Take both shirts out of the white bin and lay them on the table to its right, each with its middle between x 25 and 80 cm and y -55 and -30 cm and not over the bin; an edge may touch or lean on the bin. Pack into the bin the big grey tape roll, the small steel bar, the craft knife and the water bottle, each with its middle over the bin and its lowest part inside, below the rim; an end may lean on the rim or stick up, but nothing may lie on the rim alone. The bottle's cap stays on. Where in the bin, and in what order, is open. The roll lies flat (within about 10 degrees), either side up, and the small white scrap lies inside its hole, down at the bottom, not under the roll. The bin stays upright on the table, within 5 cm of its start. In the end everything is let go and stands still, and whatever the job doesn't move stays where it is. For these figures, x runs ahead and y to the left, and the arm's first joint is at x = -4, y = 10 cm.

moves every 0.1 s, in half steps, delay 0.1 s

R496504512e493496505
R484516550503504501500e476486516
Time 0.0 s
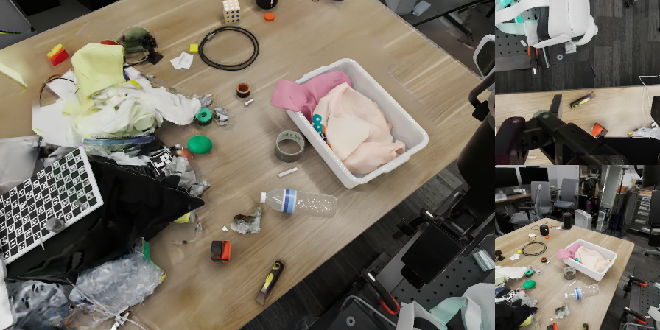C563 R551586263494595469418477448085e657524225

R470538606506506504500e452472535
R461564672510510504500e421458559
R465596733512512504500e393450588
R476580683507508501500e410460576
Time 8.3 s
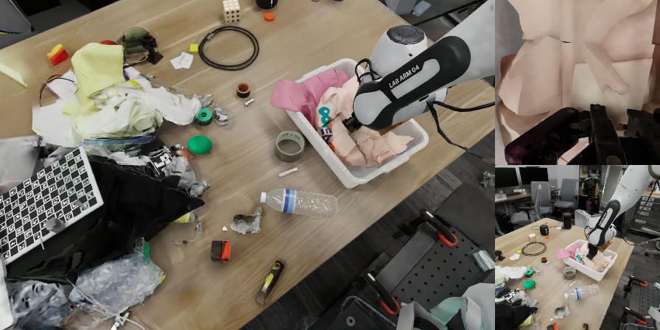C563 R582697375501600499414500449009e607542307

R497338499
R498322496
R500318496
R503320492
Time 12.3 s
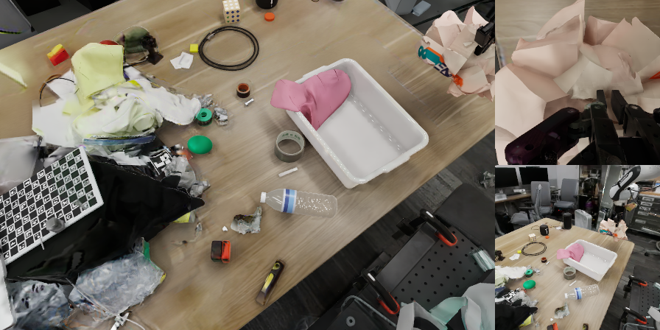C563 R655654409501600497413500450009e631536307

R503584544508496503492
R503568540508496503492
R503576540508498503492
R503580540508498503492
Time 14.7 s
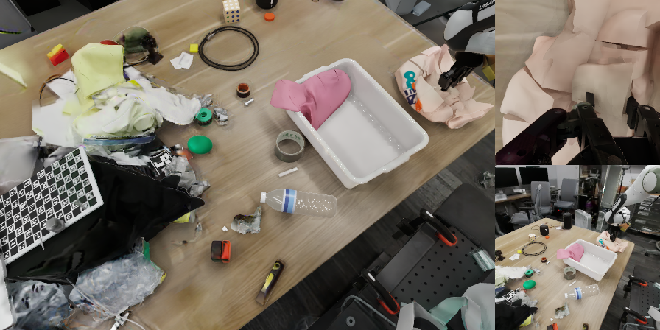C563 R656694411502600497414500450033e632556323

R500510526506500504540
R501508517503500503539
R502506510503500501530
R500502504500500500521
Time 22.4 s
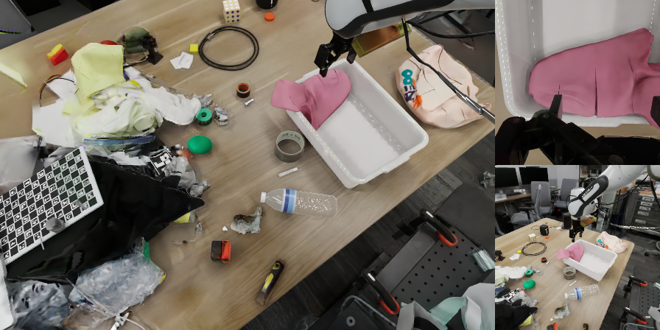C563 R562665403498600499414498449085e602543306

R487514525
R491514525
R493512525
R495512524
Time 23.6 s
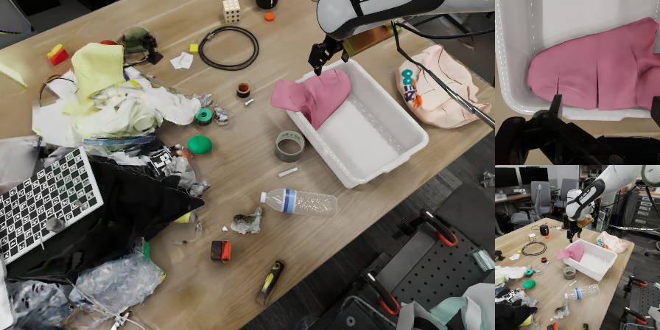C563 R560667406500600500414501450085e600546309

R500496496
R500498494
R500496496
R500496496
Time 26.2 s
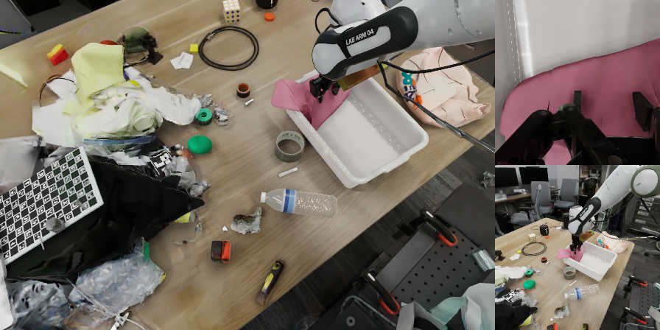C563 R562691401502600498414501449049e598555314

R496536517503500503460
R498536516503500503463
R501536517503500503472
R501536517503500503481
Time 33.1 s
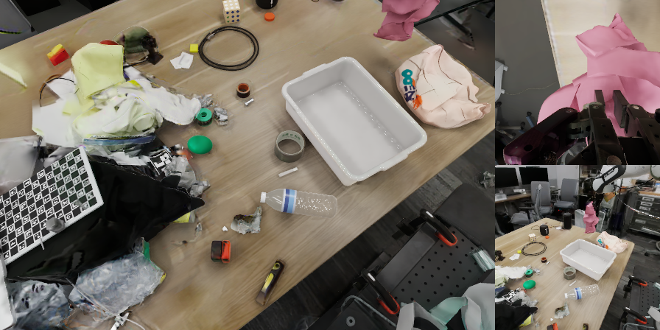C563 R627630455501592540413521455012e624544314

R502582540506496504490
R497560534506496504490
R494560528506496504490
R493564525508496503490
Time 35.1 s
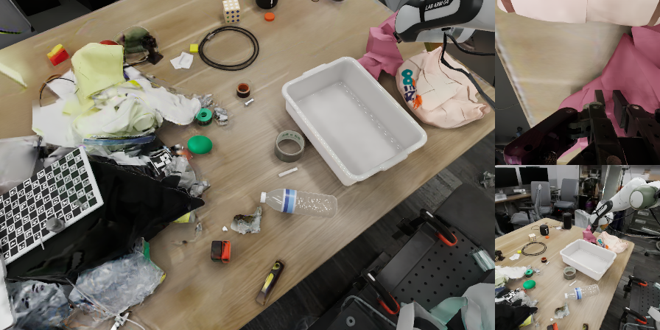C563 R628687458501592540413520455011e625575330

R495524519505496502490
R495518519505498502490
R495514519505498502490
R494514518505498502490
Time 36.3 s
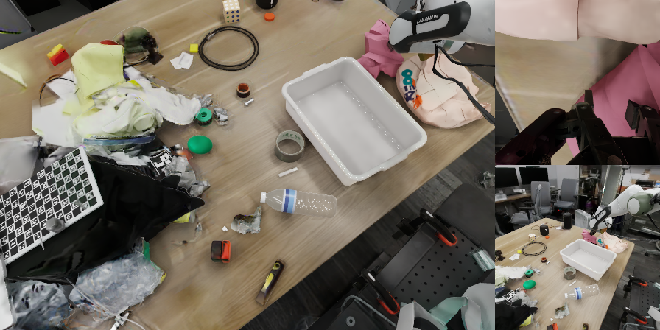C563 R628696459501592540413521454035e625582332

R496498510505498502540
R497498508503498501537
R497500503503498501529
R499500503500498500520
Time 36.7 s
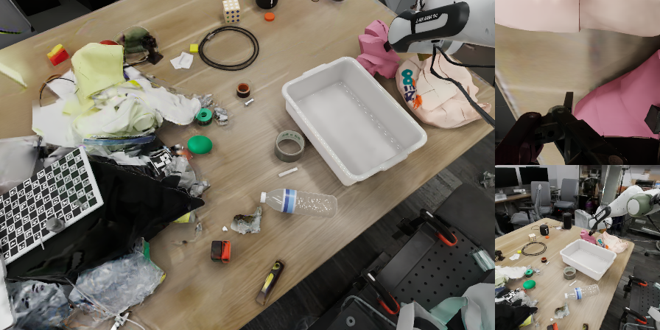C563 R628695461499591542414521454069e625583332

R500500500500500500511
hold
hold
hold
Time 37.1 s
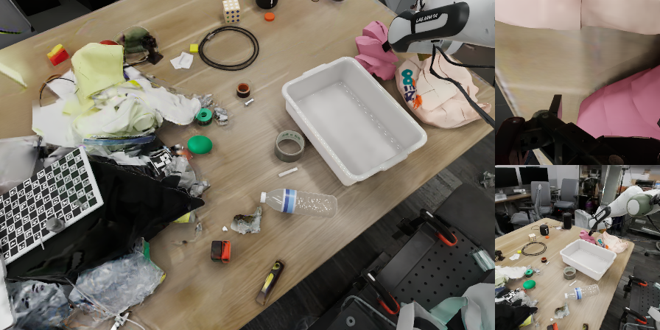C563 R628695461499590543414521454085e625583332

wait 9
R499478487498504501500
R502456478496506502500
R496420454494512502500
R493390427493516503500
R479376392490520502500
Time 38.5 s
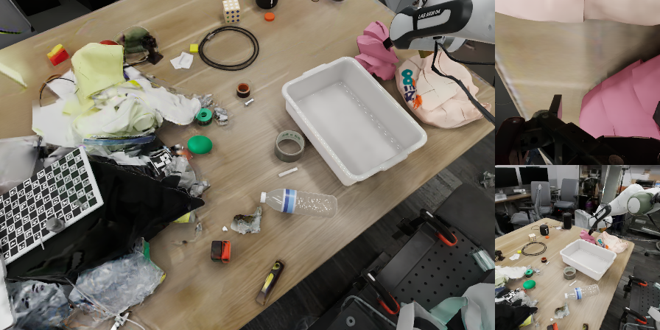C563 R628691461499590543412520456085e625579331

R482404399490516502500
R473410377488516503500
R470436372488516503471
R468452366488516503471
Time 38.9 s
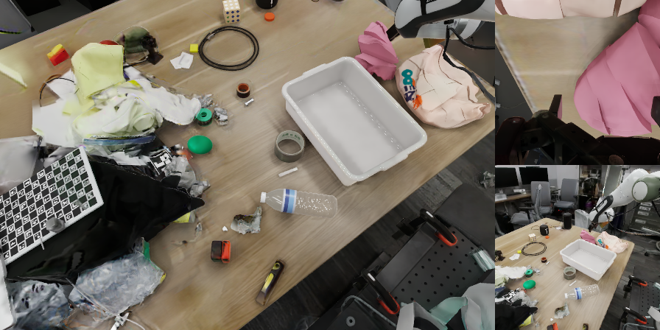C563 R624677452501591541410518462083e620563325

R464460366488516503474
R474470392493514503484
R472476395494514502493
R470482396496514502500
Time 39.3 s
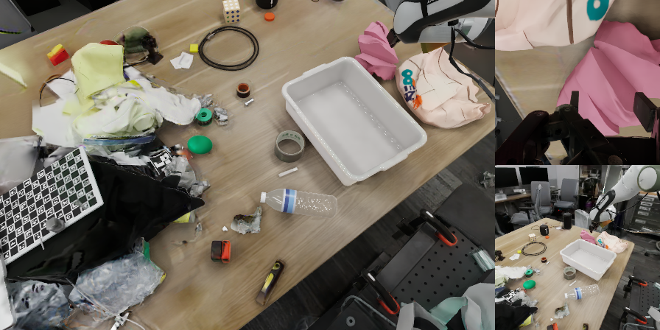C563 R617672439502593537407515466055e615552318

R463484390496516502500
R468486407496512502500
R465484406496512502500
R466484403497512503500
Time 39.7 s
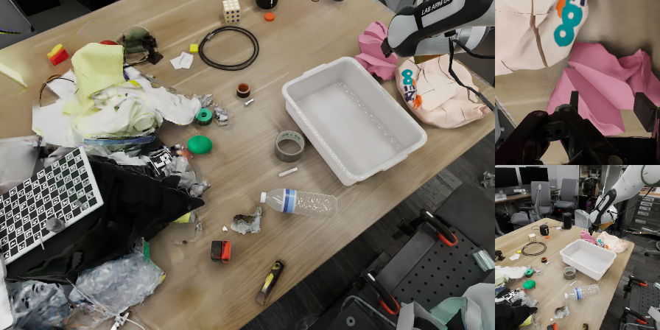C563 R611672428503594534405514471056e611546313

R463484396497514503500
R472484412497512503500
R469482409496512502500
R465482406496512502500
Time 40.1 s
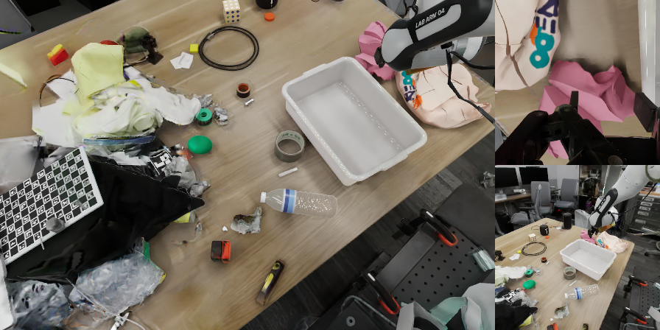C563 R605672418504595532404512476056e607541307

R460484398496514502500
R468484414499510503500
R468484412499510503500
R470484406497510503500
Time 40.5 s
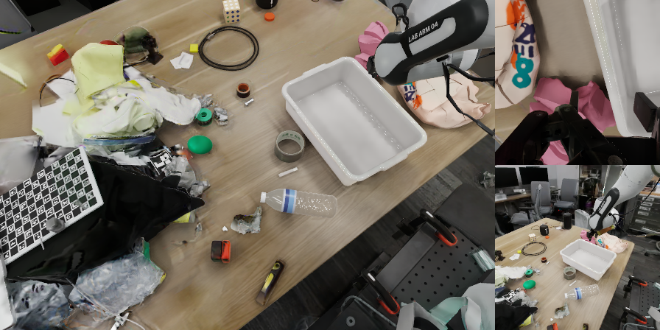C563 R598672407504595530402511481056e603538301

R467484399496512502500
R471484415496510502500
R468486412497510503500
R466486408497510503500
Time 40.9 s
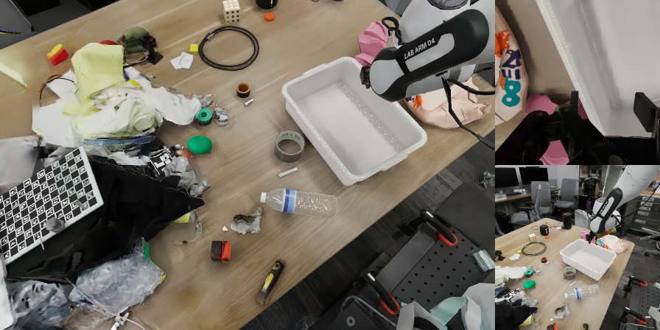C563 R592672397505596528401510486056e600534295

R465486400497512503500
R471486415497510503500
R468486412497510503500
R467488410497510503500
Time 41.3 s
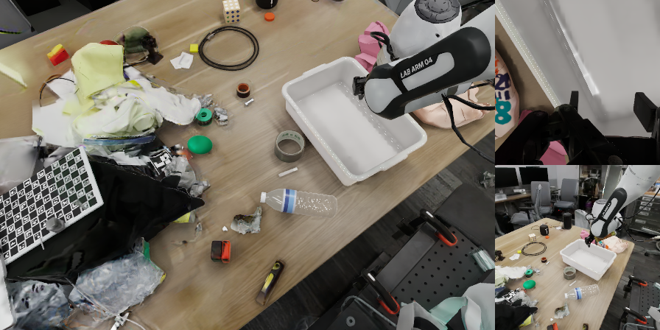C563 R586672387506596527401509491056e598532289

R463488401495512504500
R471488415495510504500
R469488411495510504500
R469488409494512502500
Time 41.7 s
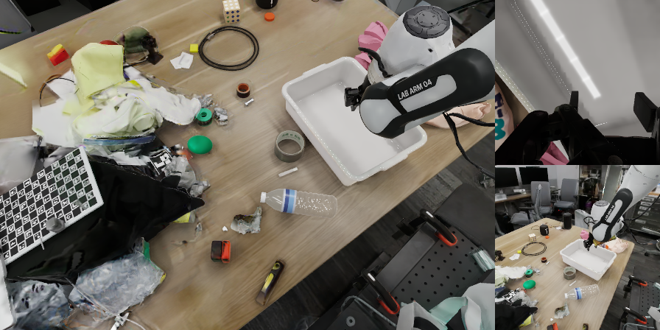C563 R580671377506596526400507496056e596529283

R465490400493512503500
R472492412493510503500
R471492408491510504500
R472492406491512504500
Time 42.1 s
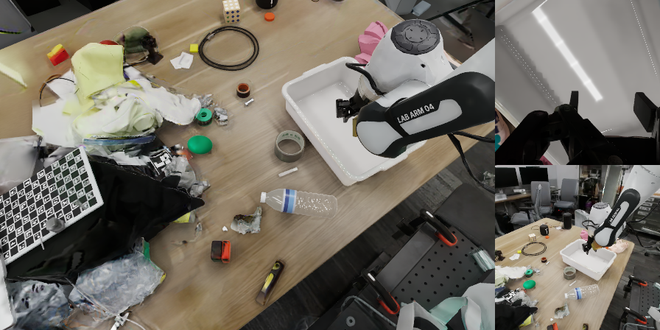C563 R573671367506597524400507500056e596527277

R467490399491512504500
R473490414493510503500
R471492410491510504500
R470492406491512504500
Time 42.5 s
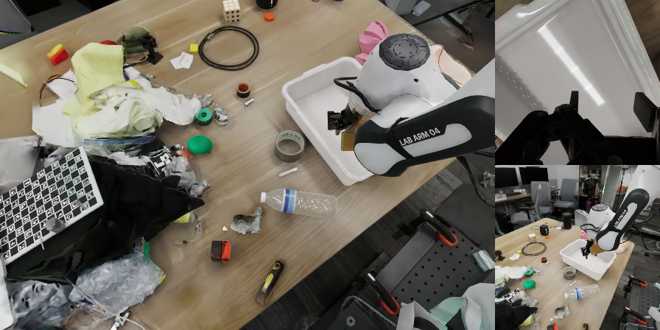C563 R567671357506597522400505505056e596525272

R467492399491512504500
R475492413493510503500
R473494409491510504500
R472494408491512504500
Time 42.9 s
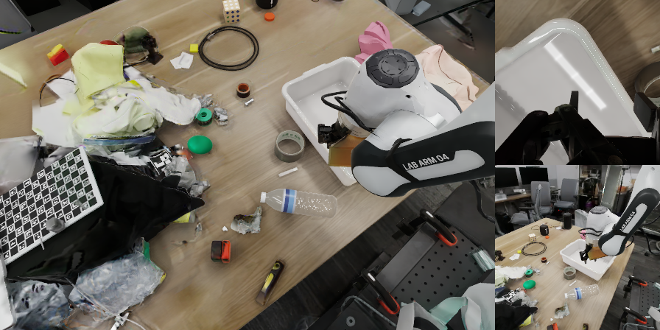C563 R560671347506598521401504510056e597524267

R468494401491514504500
R476494417491510504500
R475494413491510504500
R476494410490512502500
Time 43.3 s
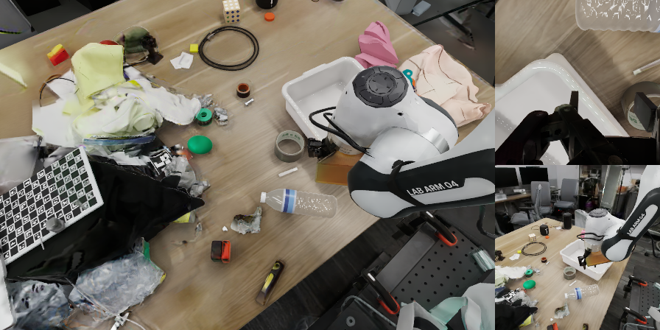C563 R554671336506598518401503515056e599522264

R470494402490512502500
R476494417492510501500
R475494413493510503500
R474494411492512501500
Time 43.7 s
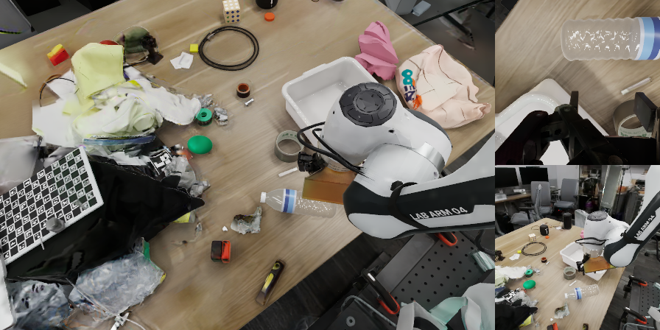C563 R547671326505599516402502520056e600522261

R468494401490512502500
R476494417492510501500
R474494416492510501500
R473494414490512502500
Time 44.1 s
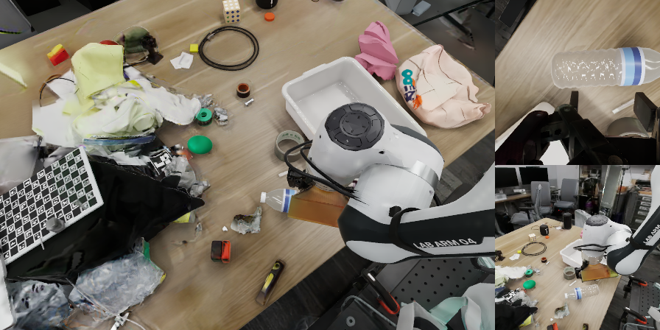C563 R541671316505599514403501524056e600521259

R467494405490514502500
R473494420490512502500
R471496419492512501500
R468496418492514501500
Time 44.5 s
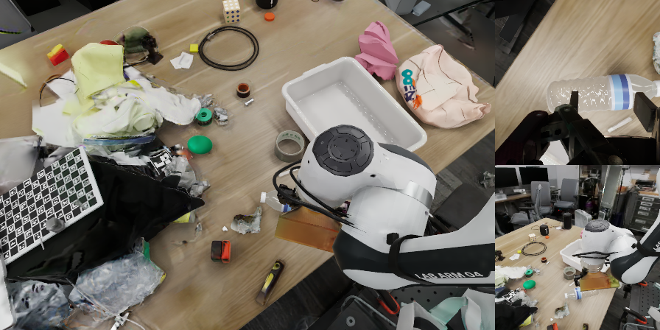C563 R536671305504599512404500529056e600521257

R461498410492516501500
R469498426491512499500
R469506426493512499500
R468514429493514499500
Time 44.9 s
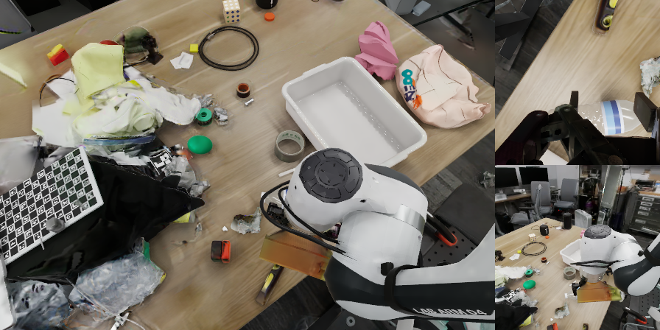C563 R529671294502600508406499533056e599521254

R463522422495516498500
R472522438497512497500
R471534441497512497500
R469544441497512497500
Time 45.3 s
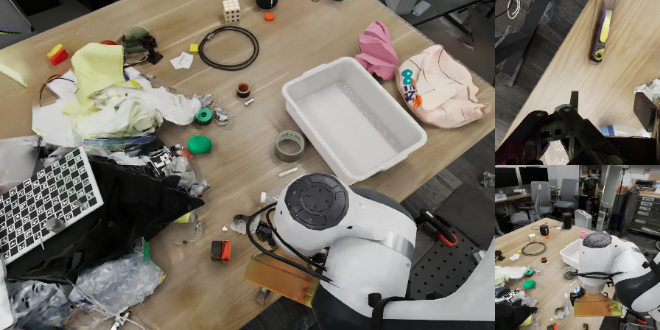C563 R524673283501600505408499538056e596523251

R463552437497514499500
R464570445497516499500
R470578458498514501500
R478580472500514500500
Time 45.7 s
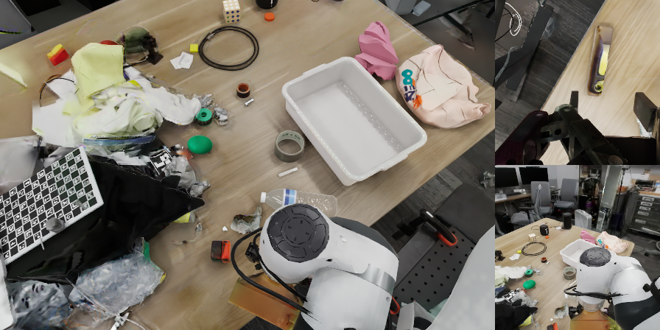C563 R519679273501600502410500543056e589527247

R485566489500510500500
R488556498500508500500
R490544502498508501500
R493538503498506501500
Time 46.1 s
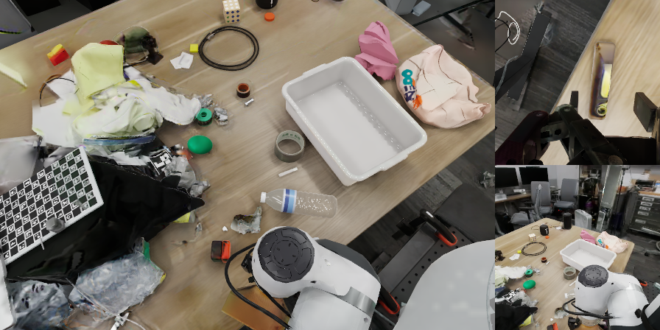C563 R517689270501600502412500548056e581533244

R494532502
R496528502496502502500
R496524502
R497524503
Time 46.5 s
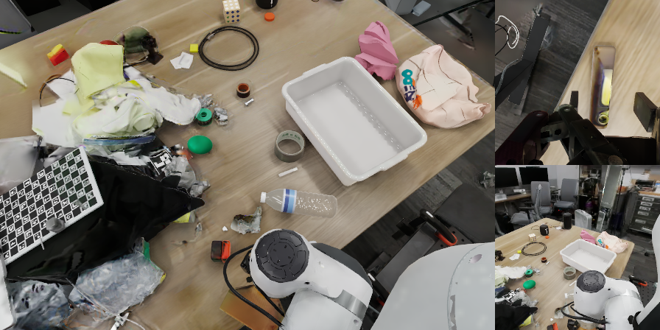C563 R516694270501600501414501551056e577536245

R497522503499502503500
R496520502
R498514501
R498510501
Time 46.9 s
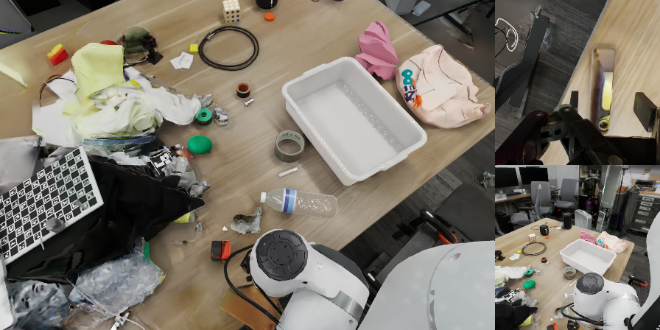C563 R516697270501600501415500552056e575537245

R499506503
hold
hold
hold
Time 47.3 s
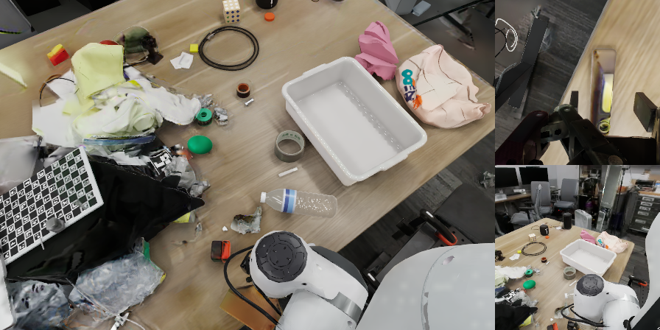C563 R516697270501600501415500552056e574538245

hold
hold
hold
hold
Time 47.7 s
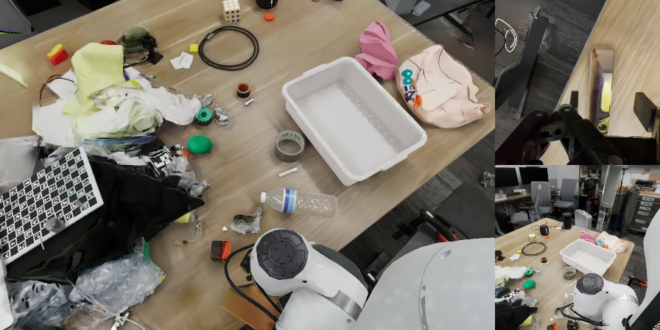C563 R516698270500600500414500552056e574538246

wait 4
R507512506
R508524510
R509526511
R510528513
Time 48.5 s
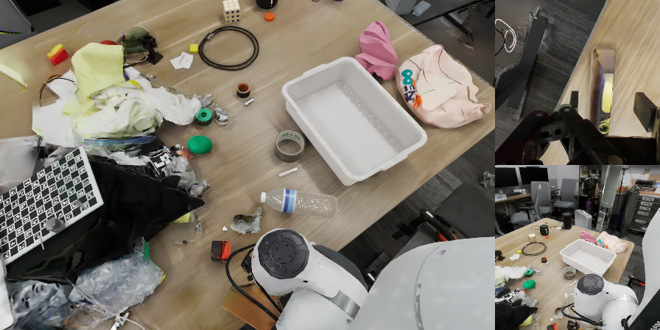C563 R516699270500600500414500552056e573539247

R506526510
R503522507
R500518506
R498518505
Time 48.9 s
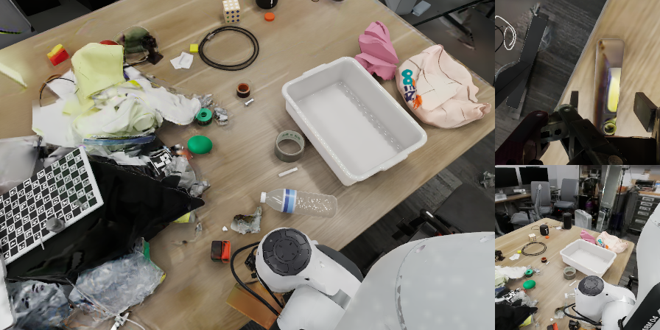C563 R518703272500600501414500552056e571541248

R498518505
R497514503
R496514502
R496512502
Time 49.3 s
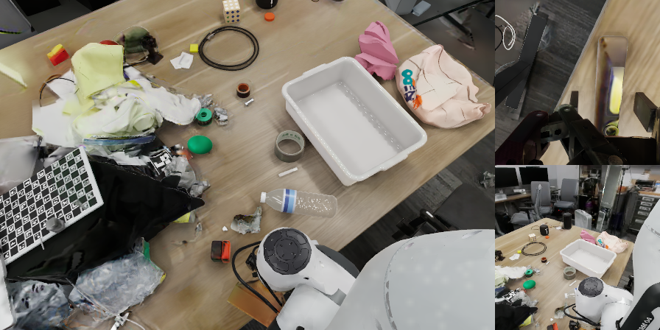C563 R519705273500600501414500552056e569543249

R494508500
R496504500
R496502500
R496500500
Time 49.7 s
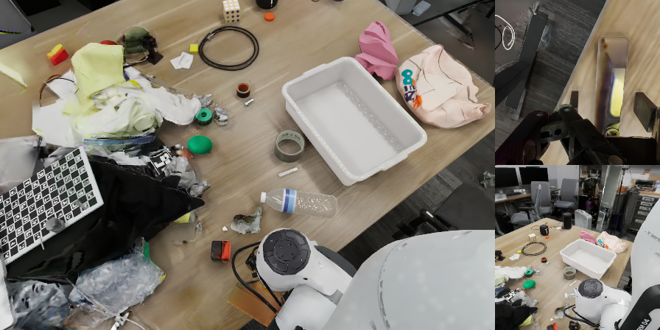C563 R518706273500600501414500552056e569544250

R496500502500500500491
R496500502500500500491
R498500501500500500494
hold
hold
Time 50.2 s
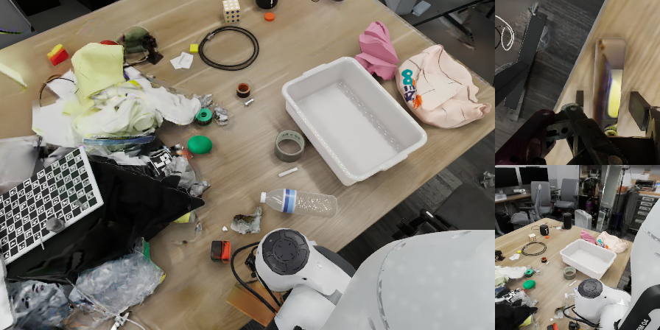C563 R518706273500600501414500552046e569544250

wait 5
R500500500500500500460
R500500500500500500460
R500500500500500500460
R504498500499500498467
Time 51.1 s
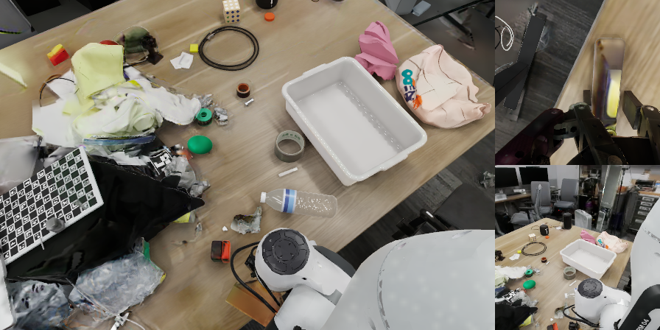C563 R517706273500600501414500552030e569544250

R506498500499500498474
R506498500499500498474
R506498500499500498474
R506498500
R506498500
R506498500
R506498500
R506498500
R506498500
R506498500
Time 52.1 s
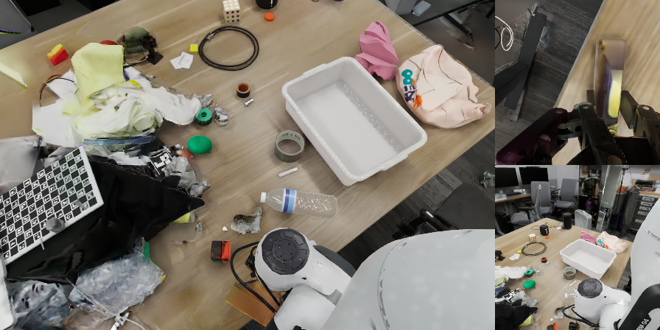C563 R517706273500600500414500552027e569544250

R504498500
R504498498
hold
hold
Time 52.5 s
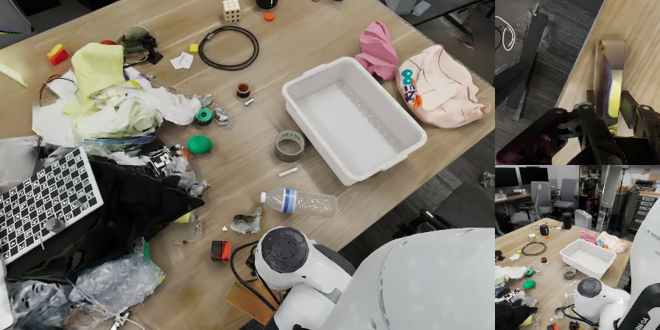C563 R518706273501600500415501552027e569543250

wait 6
R502476499500496500490
R500454500500492500490
R501414508501486502490
R500380515499482503490
R509362533499480503490
